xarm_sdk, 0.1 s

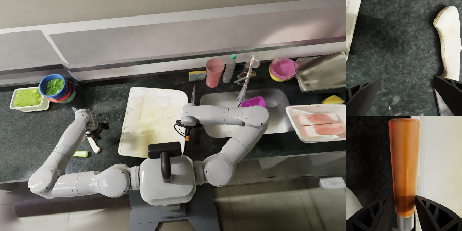R 342 -147 73, 16 -5 -99, 26 97 0, 26. L 354 394 75, 18 3 -98, -29 96 -3, 80. Camera -175 -21 1219, 47 -3 -88, -9 -100 -2
right.set_servo_cartesian([342.4, -146.8, 72.7, -179.8, 9.9, 164.8])
right.set_gripper_position(245)
left.set_servo_cartesian([354.4, 394.5, 75.5, -178.5, 10.2, -162.9])
left.set_gripper_position(761)

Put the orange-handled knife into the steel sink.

right.set_servo_cartesian([359.4, -195.6, 76.6, -179.8, 9.9, 149.8])
right.set_gripper_position(0)
left.set_servo_cartesian([377.3, 333.9, 69.0, -177.5, 7.5, -173.7])
left.set_gripper_position(850)
